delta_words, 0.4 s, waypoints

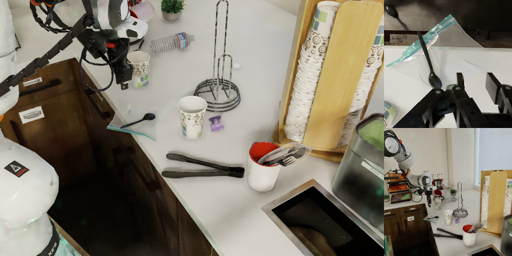R -219 639 938, -2 100 -3, -55 1 84, 34. Camera 768, 0 66 75, 100 0 0

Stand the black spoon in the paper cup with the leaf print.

R left 14 down 44 near 95 tipaway 5 ccw 14 tipright 27 close 1
